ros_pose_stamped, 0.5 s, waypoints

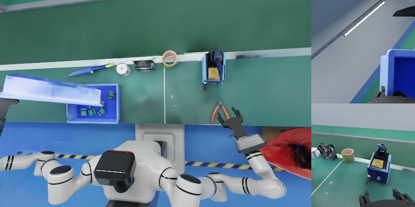R 230 -427 181, 75 29 -60, 36 -93 0, 62. L 358 453 454, 94 -33 -9, -29 -64 -71, 5. Camera 294 -203 933, -2 16 -99, -1 -99 -16
right_pose: {position: {x: 0.2297, y: -0.4269, z: 0.1807}, orientation: {x: -0.879, y: -0.163, z: -0.440, w: 0.084}}
right_gripper: {position: 0.0620}
left_pose: {position: {x: 0.3576, y: 0.4534, z: 0.4543}, orientation: {x: -0.622, y: 0.396, z: -0.658, w: 0.151}}
left_gripper: {position: 0.0052}

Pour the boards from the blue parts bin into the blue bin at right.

left_pose: {position: {x: 0.2924, y: 0.4617, z: 0.4425}, orientation: {x: -0.543, y: 0.371, z: -0.734, w: 0.169}}
left_gripper: {position: 0.0000}
